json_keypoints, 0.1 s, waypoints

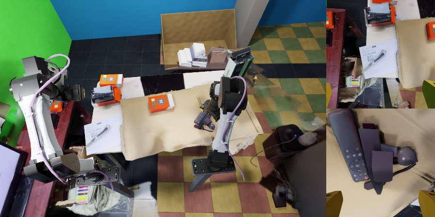R 320 -345 118, -4 4 -100, -79 -61 1, 76. L 269 330 511, 48 3 -88, 2 -100 -2, 93. Camera -195 -36 1136, 50 -3 -86, -9 -100 -2
{"right": {"points": [324.3, -349.9, 238.1, 358.1, -316.3, 118.0, 282.0, -374.7, 118.5]}, "left": {"points": [210.7, 326.7, 616.5, 269.8, 273.3, 510.4, 267.4, 386.3, 512.5]}}

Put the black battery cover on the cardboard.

{"right": {"points": [319.7, -347.2, 216.5, 352.9, -314.4, 96.2, 277.3, -372.1, 97.2]}}
